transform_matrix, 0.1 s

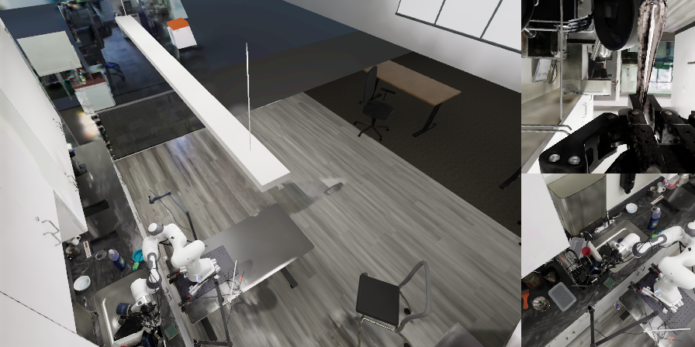R 375 308 420, -3 97 -23, -100 -4 -2, 12. Camera 81 1093 2381, -38 -58 -72, -84 54 0
matrix: 0.029 -0.999 -0.030 0.375 -0.234 -0.036 0.972 0.308 -0.972 -0.021 -0.235 0.420; gripper: 0.012

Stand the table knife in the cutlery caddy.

matrix: 0.067 -0.998 -0.002 0.384 -0.239 -0.019 0.971 0.301 -0.969 -0.065 -0.239 0.421; gripper: 0.000
